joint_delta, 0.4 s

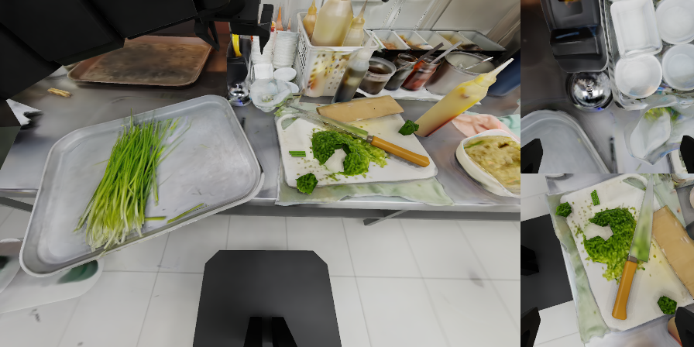R joints -82 81 57 -108 -120 40 88, 419 -308 257, 17 55 -82, 96 -29 0, 99. L joints 89 -22 -82 95 73 63 -84, 652 76 164, 43 -5 -90, -14 -99 -1, 99. Torso joints 120. Base. Camera 218 27 340, 50 0 -86, 0 -100 0

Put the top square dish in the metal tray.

B520499500
